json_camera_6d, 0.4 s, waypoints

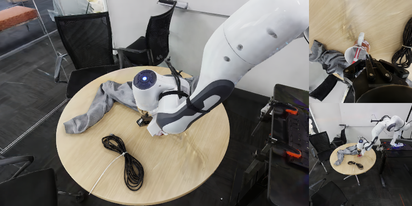R -13 86 821, 5 45 89, -80 55 -24, 6. Camera 756, -1 -70 -71
{"arm": {"position": [-0.013, 0.086, 0.821], "rotation": [0.596, 0.702, -0.390, -0.801, 0.550, -0.235], "gripper": 0.006}}

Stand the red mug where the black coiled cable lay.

{"arm": {"position": [0.052, 0.110, 0.774], "rotation": [0.776, 0.559, -0.292, -0.630, 0.683, -0.370], "gripper": 0.000}}
